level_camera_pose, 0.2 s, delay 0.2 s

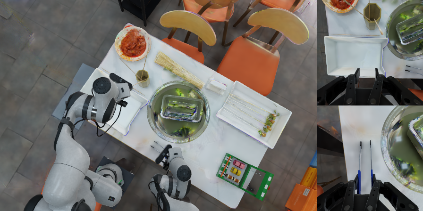R 56 1407 -110, -16 98 15, 62 -2 78, 40. L -220 1197 191, -1 100 0, 86 0 -52, 45. Camera 1475, 0 99 14, 100 0 0
R514852222484598515562498578040 L445799298499600500586500448045

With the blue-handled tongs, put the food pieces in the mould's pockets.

R515860222485598515562498578040
